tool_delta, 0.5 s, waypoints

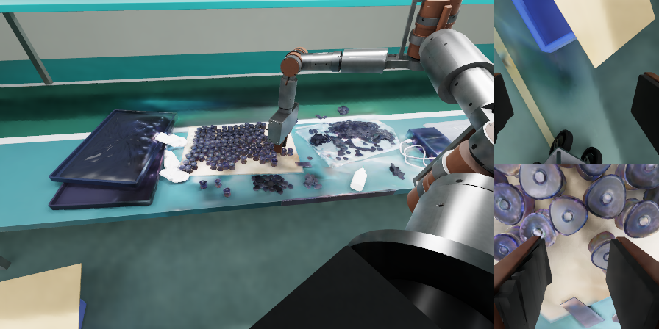R 122 529 663, 0 100 0, 50 0 86, 31. L -658 617 50, -15 97 18, 24 -15 96, 72. Base. Head -35 43. Camera 582, 0 68 73, 100 0 0

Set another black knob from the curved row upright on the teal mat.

R464535505500500486499 L500500500 B500500500 E501500
